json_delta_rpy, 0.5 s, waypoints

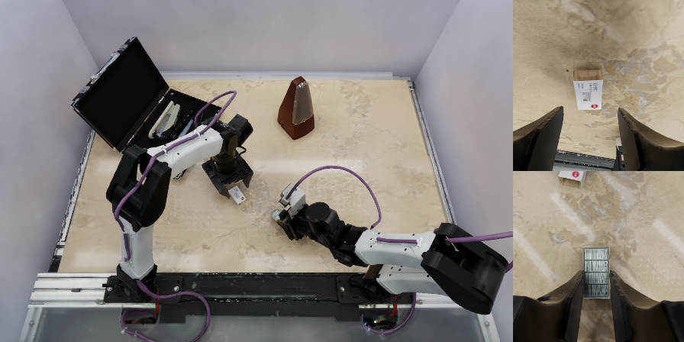R 189 -69 39, 58 65 -50, 74 -67 0, 28. L 278 69 48, 2 -2 -100, 56 -83 3, 58. Camera -157 6 955, 48 0 -88, 0 -100 0

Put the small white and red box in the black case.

{"right": {"position": {"x": 0.1, "y": -0.2, "z": -0.1}, "grip": 0.29}, "left": {"position": {"x": 0.3, "y": -1.0, "z": -27.8}, "rotation": {"roll": 0.4, "pitch": 1.1, "yaw": 0.0}}}
